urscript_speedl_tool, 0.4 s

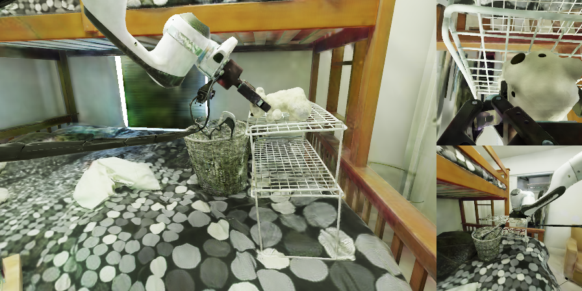R 137 107 710, 76 64 -8, 11 0 99, 68. Camera 505, 0 30 95, 100 1 0

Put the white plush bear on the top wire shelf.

speedl(in_tool([0.000, 0.002, 0.001, -0.01, 0.00, 0.00]), a=5)
rq_move(1)
